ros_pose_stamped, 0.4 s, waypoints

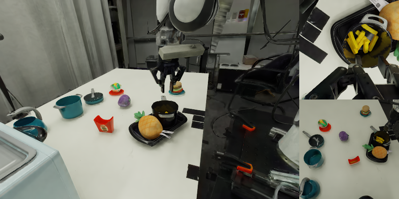R 443 9 169, 4 -2 -100, 63 78 1, 33. Camera 183 480 407, 53 -71 -47, -82 -57 -6
pose: {position: {x: 0.4433, y: 0.0092, z: 0.1694}, orientation: {x: 0.335, y: 0.942, z: 0.000, w: 0.023}}
gripper: {position: 0.0331}

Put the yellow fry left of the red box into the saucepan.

pose: {position: {x: 0.4341, y: 0.0105, z: 0.1809}, orientation: {x: 0.333, y: 0.943, z: 0.000, w: 0.000}}
gripper: {position: 0.0878}
